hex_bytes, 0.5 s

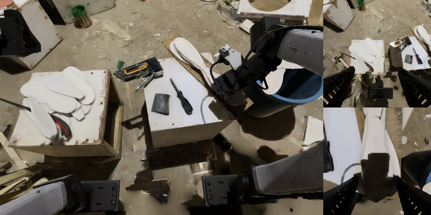R 236 494 291, -15 98 14, 85 6 52, 80. L -276 238 220, -1 88 47, 100 -1 5, 94. Camera 545, 1 92 39, 100 -2 0

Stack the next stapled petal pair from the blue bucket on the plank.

85E8BF5AD78783198B24F800800800800800800000
